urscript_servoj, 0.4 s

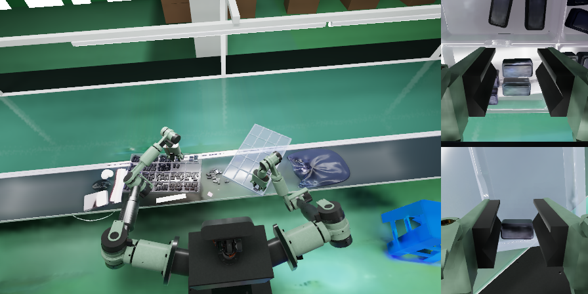R joints 134 -90 -94 -103 15 137 75, 392 -231 39, 10 -2 -99, -71 -70 -6, 25. L joints 19 80 -42 -49 -56 94 145, 647 276 41, 6 -1 -100, 12 99 0, 31. Camera -186 23 1361, 56 -3 -83, -10 -100 -3
servoj([2.3389, -1.5759, -1.6486, -1.7914, 0.2549, 2.3934, 1.3164]) # right
rq_move(170) # right
servoj([0.3338, 1.3886, -0.7323, -0.8568, -0.9754, 1.6338, 2.5250]) # left
rq_move(150) # left

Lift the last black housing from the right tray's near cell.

servoj([2.3782, -1.5763, -1.6278, -1.8185, 0.2629, 2.4552, 1.3166]) # right
rq_move(187) # right
servoj([0.2967, 1.3773, -0.7444, -0.8737, -0.9941, 1.6899, 2.5085]) # left
rq_move(122) # left
